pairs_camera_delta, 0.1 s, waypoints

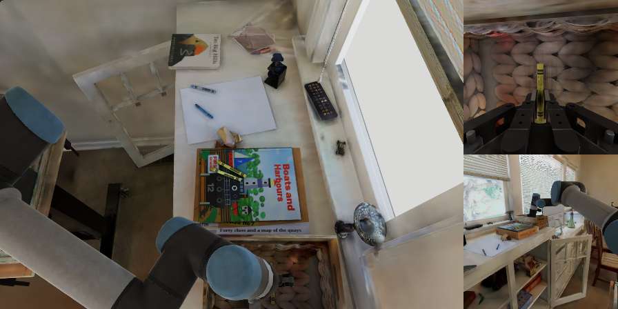R 90 297 691, 31 42 85, -95 13 28, 7. Camera 800, -1 -45 -89

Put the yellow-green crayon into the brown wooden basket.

position x=+6 y=+5 z=+10 rotation rx=-0.2 ry=+0.2 rz=-0.1 grip=-7
